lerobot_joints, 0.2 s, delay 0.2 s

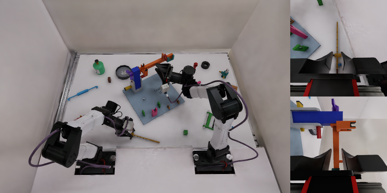R joints 20 112 59 54 -53 -91, 450 -23 197, 30 95 0, 0 0 100, 35. L joints -21 74 28 -35 59 80, 125 117 48, -24 -83 -50, -96 28 1, 32. Camera -169 41 950, 50 1 -87, -1 -100 -1
{"right_j1.pos": 19.6, "right_j2.pos": 112.4, "right_j3.pos": 58.5, "right_j4.pos": 53.9, "right_j5.pos": -52.8, "right_j6.pos": -90.7, "right_grip.pos": 37, "left_j1.pos": -21.4, "left_j2.pos": 74.2, "left_j3.pos": 28.3, "left_j4.pos": -35.5, "left_j5.pos": 59.4, "left_j6.pos": 79.8, "left_grip.pos": 34}

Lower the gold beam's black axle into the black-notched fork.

{"right_j1.pos": 19.6, "right_j2.pos": 112.4, "right_j3.pos": 58.5, "right_j4.pos": 53.9, "right_j5.pos": -52.8, "right_j6.pos": -90.7, "right_grip.pos": 37, "left_j1.pos": -27.3, "left_j2.pos": 72.5, "left_j3.pos": 24.0, "left_j4.pos": -19.7, "left_j5.pos": 56.9, "left_j6.pos": 67.0, "left_grip.pos": 34}
